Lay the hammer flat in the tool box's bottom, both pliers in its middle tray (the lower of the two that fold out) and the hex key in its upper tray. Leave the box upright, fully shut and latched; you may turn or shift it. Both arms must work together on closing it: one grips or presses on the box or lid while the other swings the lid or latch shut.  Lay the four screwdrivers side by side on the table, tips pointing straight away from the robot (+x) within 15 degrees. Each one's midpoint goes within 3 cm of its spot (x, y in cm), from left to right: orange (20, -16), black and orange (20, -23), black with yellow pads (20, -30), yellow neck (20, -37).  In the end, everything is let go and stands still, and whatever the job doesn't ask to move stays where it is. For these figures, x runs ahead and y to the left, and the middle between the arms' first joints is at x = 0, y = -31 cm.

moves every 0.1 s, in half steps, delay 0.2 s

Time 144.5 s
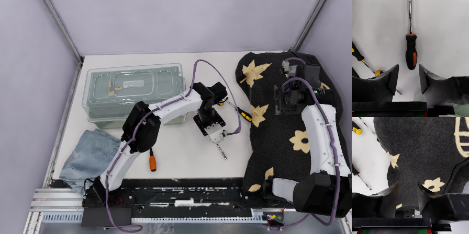C560 R591687366507584555600492500041 L527726368528595488412521457045

L499556491495500506500
L498548494495500506500
L497548492495500506500
L496548491493500507500
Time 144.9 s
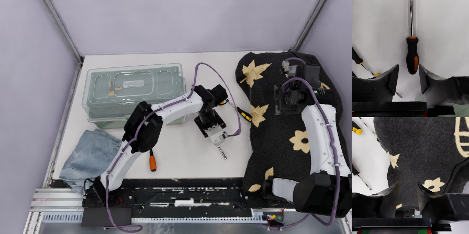C560 R591687366507584555600492500041 L528729368529595488412521458045

L496544491495500506500
L495534493495500506500
L497516495
hold
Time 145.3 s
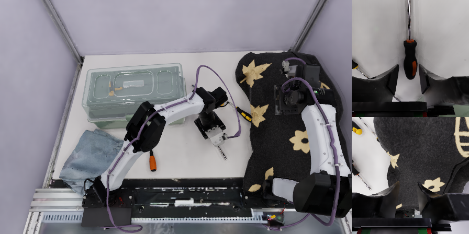C560 R591687366507584555600492500041 L528734368526595486411518457045

L501494502
L501494502
L501494502502500499460
L501494502502500499460
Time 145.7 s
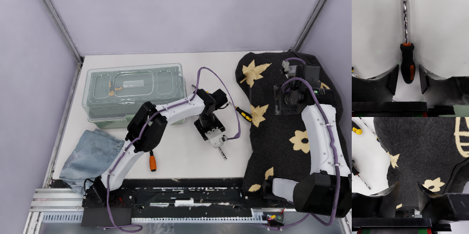C560 R591687365507584554600492500041 L527736367525596485411517457045

L501494502502500499467
L501494502500500500469
L501494502500500500469
L501494502500500500469
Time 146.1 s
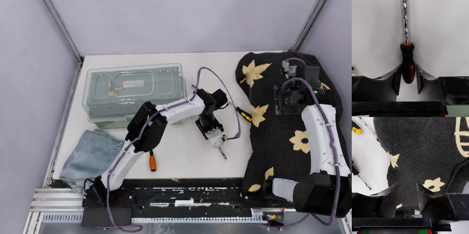C560 R590687365507584554600492500041 L527736367525596485411517457031

L516444506505500494490
L531392510510500486490
L531368505510498486490
L521362495508498490490
L481400467500480500490
L450430447493462507490
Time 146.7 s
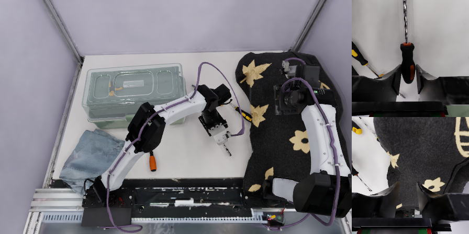C560 R590687365507584554600492500041 L532727369530595488412523459031

L425452435492432506490
L420458439498408501490
L424462448504386495490
L437460459512374489490
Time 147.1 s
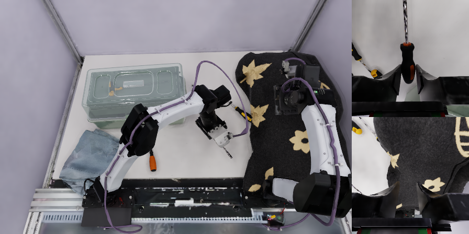C560 R590687365507584554600492500041 L524722359525596488419514443031

L444462466515366487490
L441468465515362487490
L440472464514358488490
L435476463514358488490
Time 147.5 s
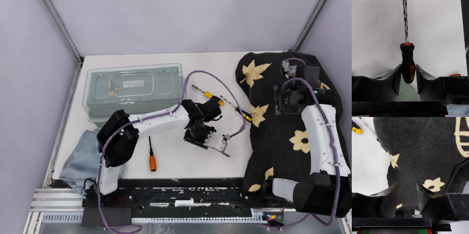C560 R590687365507584554600492500041 L510720348523597503459512410031

R463520521488484484500 L434476461514356488490
R427540542476468466500 L431480461514358488490
R392560562465454451493 L435484467513358491490
R390560573464452445493 L435488470511358492490
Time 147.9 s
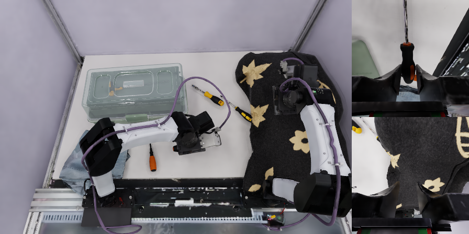C560 R587688366507585553599488505041 L498720339515597519520516403031

R401548575469454441492 L428496475510358500490
R405538577473454441500 L418502474509358509490
R426544569476458448500 L426508481508362511490
R447554560479464456500 L433512488508366511490
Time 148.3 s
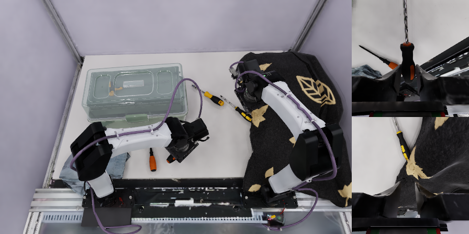C560 R565701376515592536588471538033 L489720332501597526574517435031

R493566546486478470500 L457536501511396505490
R521570544496488483500 L473560514511424502490
R527546532500494493500 L482570515511454502490
R525526522 L494564519513474501490
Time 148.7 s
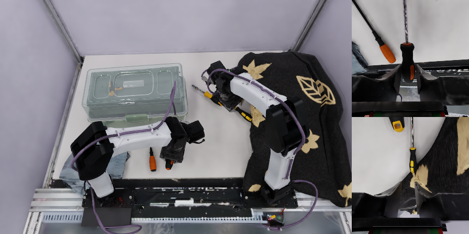C560 R555712384525592529573462557032 L483722328485596522597519484031

R514510517 L500552524513486498490
R508506511 L501544526513490498490
R509506509 L497530524512494499490
R509506506 L493516522511494502490
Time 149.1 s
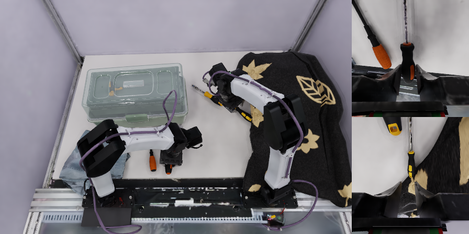C560 R557716386526592530572461558032 L482732327481596520598520497031

R511506505 L492506520511496502490
R511506505 L488504518510496503490
R511504505 L487504516508496504490
R510504503 L484502516508496504490
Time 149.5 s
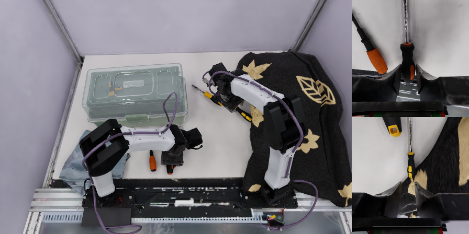C560 R557716386525592530571461558032 L483735328483596521598518498031

R507504503 L486502515506496505490
R504502502 L488500511505498504490
L495498506
hold
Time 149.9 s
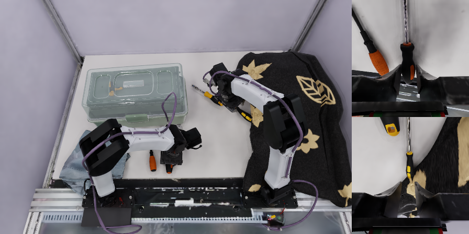C560 R558716387527592530570460559032 L482735330481596523598519500031

hold
hold
hold
R500506507500496500500 L502500499500500500515
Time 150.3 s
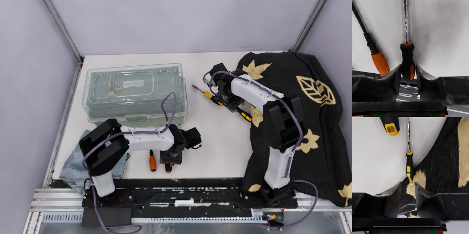C560 R558717387527592530570460559032 L481735330480595524598520500031

R502514516500492500500 L502500499500500500515
R502514516500492500500 L510440503502500496515
R500510510 L517380507503500493500
R498506504 L513340508504500492500
R496502501 L502324506506502491500
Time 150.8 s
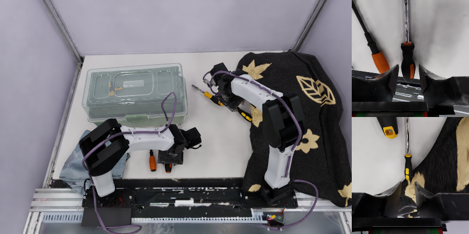C560 R559718389527591531569460560032 L481733330480595524598521500045

R505528507 L435374494504506499500
R512552514 L376428487503512508500
R517568517 L345454499511518505500
R519572521 L346456511517524500500
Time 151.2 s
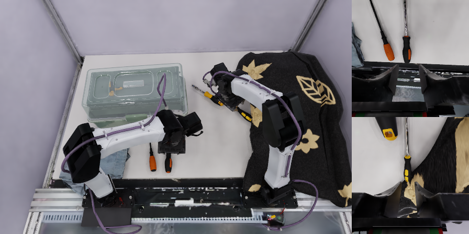C560 R559719390527591531568459561032 L483711333489595530599511501045

R511556522 L360446523524532493500
R504544524503498505500 L367442530528536490500
R501536522503498505500 L376450529526538492500
R501538519502498506500 L391456526521540492500
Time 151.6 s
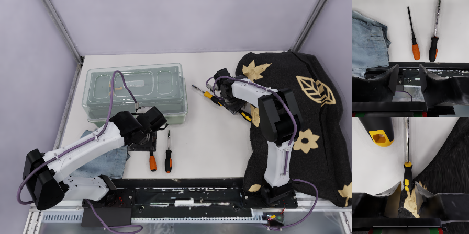C560 R563730391529591529568460561032 L457703335493592539600509499045

R500528510 L418462523517544493500
R496518505 L438466524516546491500
R492508503 L450474526513548491500
R488504501499498506500 L451476527513546491500
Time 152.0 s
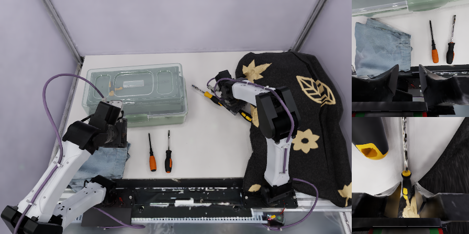C560 R565734394529591530568459561032 L435695338498586551600505496045

R490506500 L477478526514542492500
R492504499 L504478524514540492500
R494504499 L526480523513536494500
R494502499 L526480523513526494500
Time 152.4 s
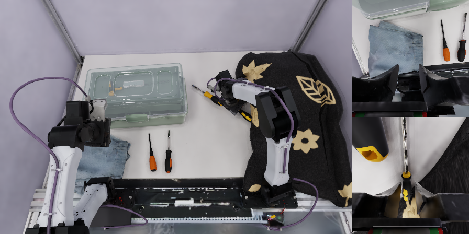C560 R565735394527591530568460561032 L424694338502586551599504489045

L522480521511518495500
L519480521511514495500
L517480520511512495500
L511482519509508496500
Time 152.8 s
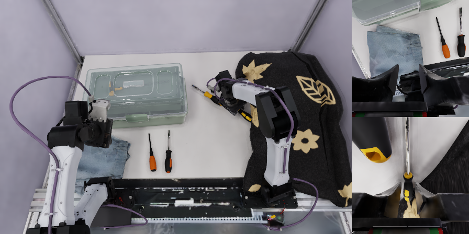C560 R564735394526592529569461561032 L425694339508585552598503480045

L506488513508504497500
L503494508
hold
hold
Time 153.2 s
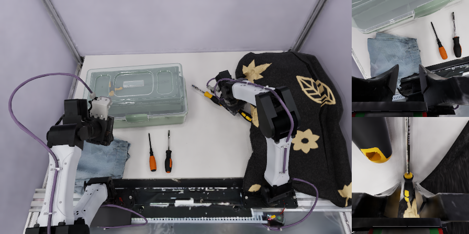C560 R564735394526592529569461561032 L427692341512583555597502476045

hold
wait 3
R499502508502500499495
R494508516502500499495
R494506516
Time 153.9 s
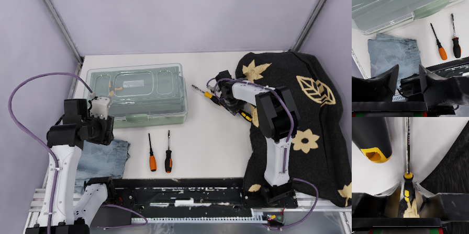C560 R564735394526592529569461562032 L427692342512582555597502475045

R496502515
R499502506
R500502503
R500502503
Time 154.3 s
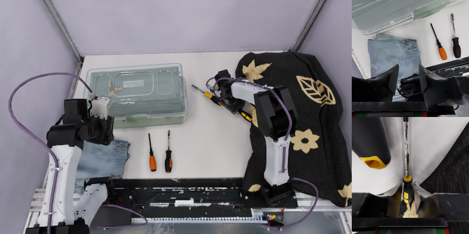C560 R564736395526592529568461561028 L427692342512582555597502475045

R500502503
R500502503
R500502503
R500502503
R500502503
R500502503
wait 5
